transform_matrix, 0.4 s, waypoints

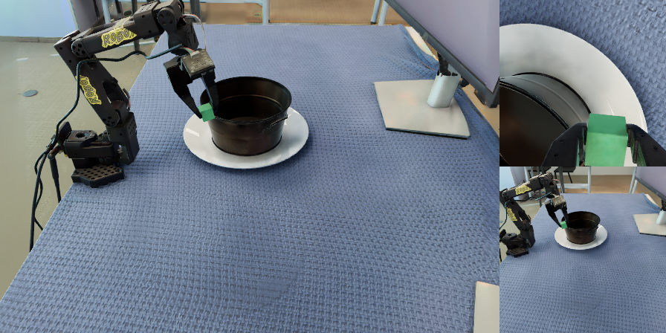R 181 -6 129, 22 -4 -97, -90 -39 -19, 19. Camera 263 -571 461, -2 78 -63, 100 1 -2
matrix: 0.377 -0.899 0.222 0.181 -0.918 -0.395 -0.040 -0.006 0.124 -0.189 -0.974 0.129; gripper: 0.019

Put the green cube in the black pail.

matrix: 0.371 -0.897 0.240 0.204 -0.928 -0.371 0.046 0.071 0.048 -0.239 -0.970 0.131; gripper: 0.000
